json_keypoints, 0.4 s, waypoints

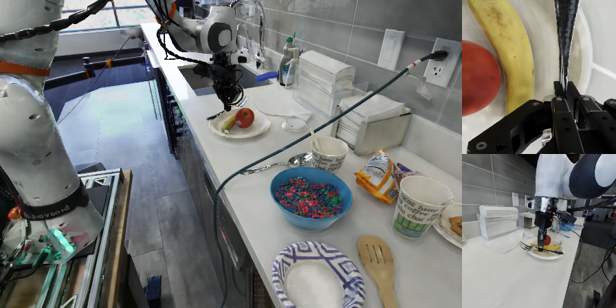R 482 410 48, 1 0 -100, -54 84 -1, 9. Camera 296 -535 472, 16 82 -55, 97 -22 -4
{"arm": {"points": [481.6, 410.4, 168.2, 490.1, 397.9, 48.3, 474.6, 421.9, 48.1]}}

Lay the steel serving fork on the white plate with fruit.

{"arm": {"points": [483.2, 410.2, 156.3, 489.8, 400.0, 36.4, 477.7, 418.8, 36.2]}}
